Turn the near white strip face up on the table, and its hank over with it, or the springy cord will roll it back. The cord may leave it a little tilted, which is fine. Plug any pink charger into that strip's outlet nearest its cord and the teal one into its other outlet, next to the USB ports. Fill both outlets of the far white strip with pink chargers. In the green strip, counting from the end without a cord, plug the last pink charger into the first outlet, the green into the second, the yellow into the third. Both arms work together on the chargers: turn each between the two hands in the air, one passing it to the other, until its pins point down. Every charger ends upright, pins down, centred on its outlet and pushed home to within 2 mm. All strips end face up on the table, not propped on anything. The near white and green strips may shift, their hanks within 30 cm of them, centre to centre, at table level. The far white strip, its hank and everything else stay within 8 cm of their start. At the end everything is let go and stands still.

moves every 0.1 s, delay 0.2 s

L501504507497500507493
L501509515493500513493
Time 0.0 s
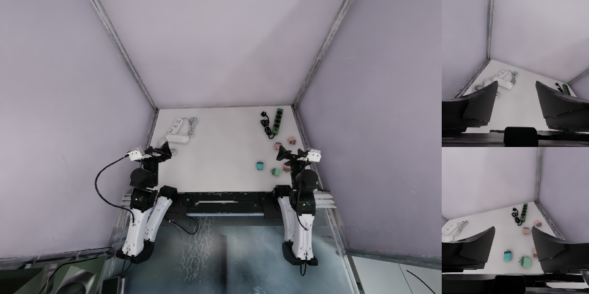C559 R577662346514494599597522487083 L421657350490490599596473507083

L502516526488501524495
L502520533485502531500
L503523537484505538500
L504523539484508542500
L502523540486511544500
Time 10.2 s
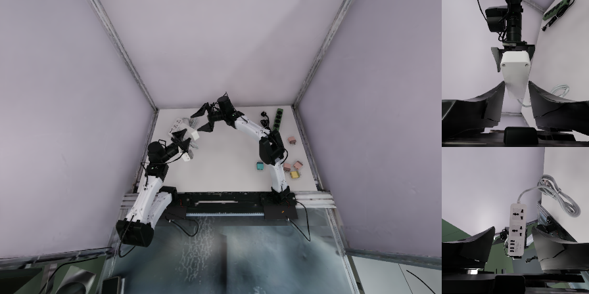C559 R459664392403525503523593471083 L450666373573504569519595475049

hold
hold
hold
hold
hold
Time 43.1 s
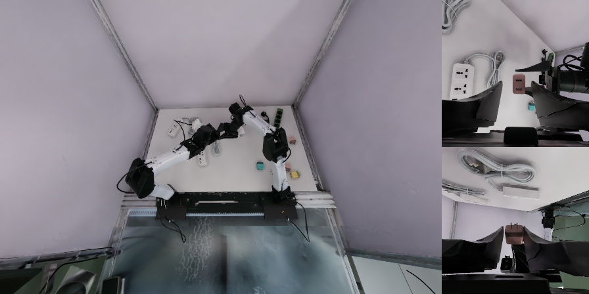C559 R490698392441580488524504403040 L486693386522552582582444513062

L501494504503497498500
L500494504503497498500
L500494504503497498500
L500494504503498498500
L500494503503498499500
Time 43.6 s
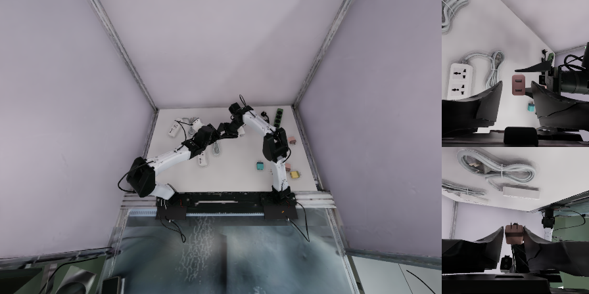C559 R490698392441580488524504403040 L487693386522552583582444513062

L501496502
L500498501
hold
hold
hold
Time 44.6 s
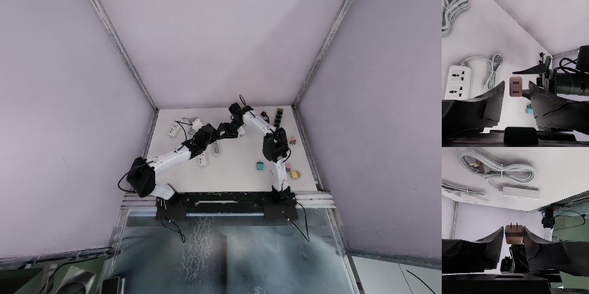C559 R490698392441580489524504403040 L487692387521549585581442513039

L500499500500500500485
L500499500500500500485
R500500500500500500523
R500500500500500500523
R500500500500500500520
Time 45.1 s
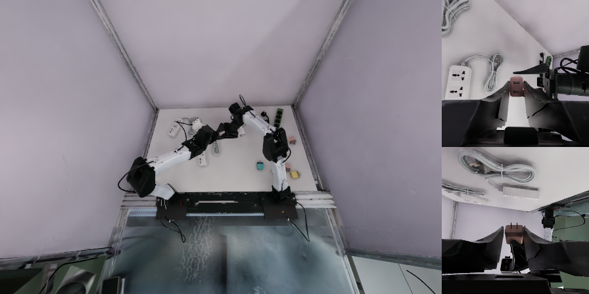C559 R490698392441580489524504403041 L487692387521549585581442514027

hold
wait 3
R504495500
R508489501
R516479502
R522469503
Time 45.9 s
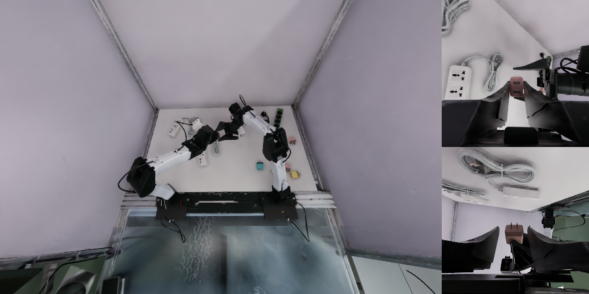C559 R490698392441580489524504403062 L487692387521549585581442514026

R533470507504497498500 L495501511499503504490
R541478509508493496500 L489503522498505509490
R555501512512488491500 L477505540496509516490
R566519515517484487500 L467503554496512521490
R573531516519480483500 L457502561496516524490
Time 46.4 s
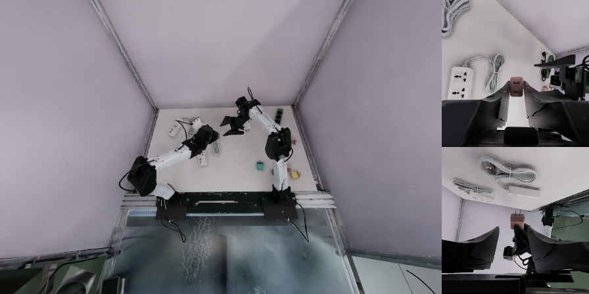C559 R500690397441581493524509403062 L485694390520552583583446514026

R577537515519477481500 L453505559495520525490
R578540510517475480500 L449508554495524524490
R579541506515473479500 L445509550495525523490
R581542502512472478500 L441509545496526521490
R582540501511472478500 L439507542497526519490
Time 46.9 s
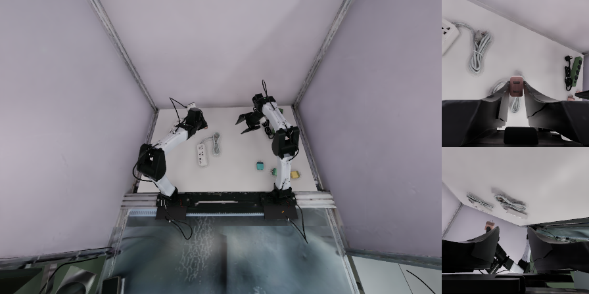C559 R527698405456590503543524413062 L465698414513562578595470507026

R584538498509471478500 L437506538498526517490
R585538495507470478500 L435505535499525515490
R585535491504469479500 L433505530501525514490
R585533488502469479500 L431506526502525512490
R581530485500469480500 L438507522503523510490
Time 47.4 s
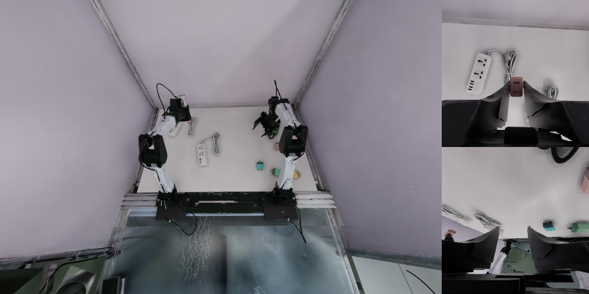C559 R557709404476597505570521431062 L436703431514569571599491489026

R577528483498470481500 L445507520503522509490
R565523483496473484500 L469508517503518506490
R555519485496476486500 L489508516503515503490
R536514490496483490500 L504507513503512500490
R520511493496488493500 L508503512503509499490
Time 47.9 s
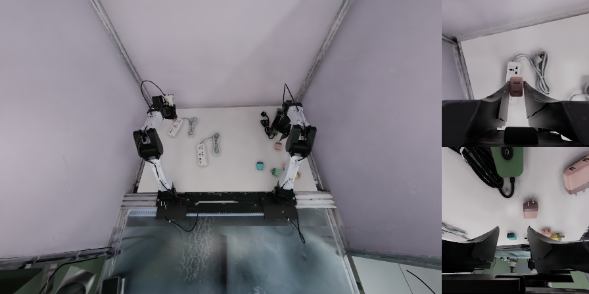C559 R584717399494600502589506455062 L410709439517571568596503473026

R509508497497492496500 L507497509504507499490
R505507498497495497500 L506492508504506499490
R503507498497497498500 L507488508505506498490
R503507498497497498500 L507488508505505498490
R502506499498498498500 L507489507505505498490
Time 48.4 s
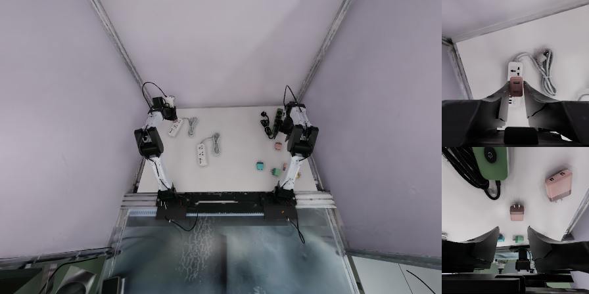C559 R591719397500600501594501465062 L409713441519572566595503469026

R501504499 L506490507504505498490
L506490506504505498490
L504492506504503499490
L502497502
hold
